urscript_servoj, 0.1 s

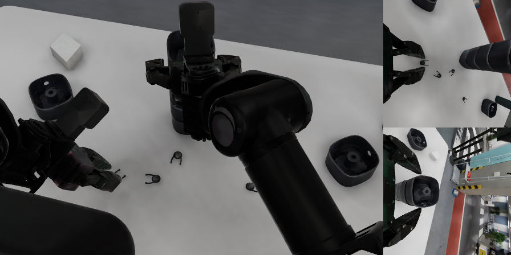R joints -44 -14 42 -89 -59 48 -38, 645 14 179, 78 26 -57, 31 -95 -1, 94. L joints -27 37 -36 -109 49 70 8, 469 123 26, 42 -32 -85, -60 -80 0, 26. Camera -13 -144 951, 55 13 -83, 23 -97 0
servoj([-0.7761, -0.2469, 0.7291, -1.5529, -1.0263, 0.8438, -0.6600]) # right
rq_move(2) # right
servoj([-0.4639, 0.6438, -0.6246, -1.8953, 0.8635, 1.2184, 0.1480]) # left
rq_move(185) # left

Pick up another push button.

servoj([-0.8019, -0.2726, 0.7739, -1.5458, -1.0754, 0.8082, -0.6824]) # right
rq_move(0) # right
servoj([-0.4628, 0.6445, -0.6403, -1.8786, 0.8480, 1.1972, 0.1365]) # left
rq_move(183) # left
